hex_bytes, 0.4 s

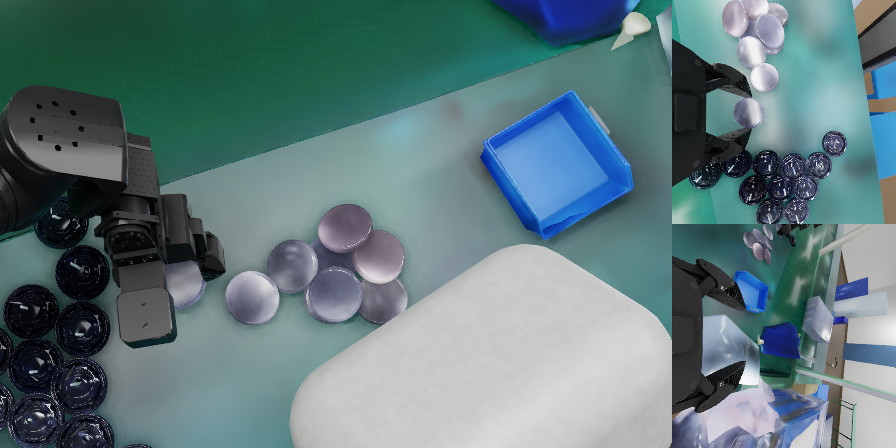R 443 875 269, -51 60 62, 77 -1 64, 92. L -177 1060 110, 3 97 -24, -99 0 -15, 58. Camera 1091, 0 99 16, 100 0 0

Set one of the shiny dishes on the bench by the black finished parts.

8008008008008008000007F97FD8028008008007A2
